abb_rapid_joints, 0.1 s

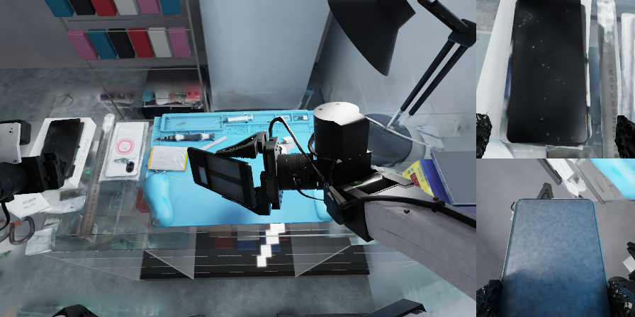R joints 19 78 32 17 -62 103, 247 13 168, 10 97 -24, -65 -12 -75, 74. L joints 37 81 42 -13 20 26, 316 393 89, 67 7 -74, 8 -100 -2, 87. Camera 53 -8 572, 49 0 -87, -2 -100 -1
T_ROB_R: MoveAbsJ [19.2,78.1,31.9,17.2,-62.4,103.0], vmax, fine, tool0;
T_ROB_R: g_MoveTo 74.3;
T_ROB_L: MoveAbsJ [37.3,81.4,42.1,-12.7,19.9,25.6], vmax, fine, tool0;
T_ROB_L: g_MoveTo 86.6;

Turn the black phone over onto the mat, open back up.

T_ROB_R: g_MoveTo 59.8;
T_ROB_L: MoveAbsJ [33.3,68.8,39.4,-19.1,21.5,28.1], vmax, fine, tool0;
T_ROB_L: g_MoveTo 87.9;
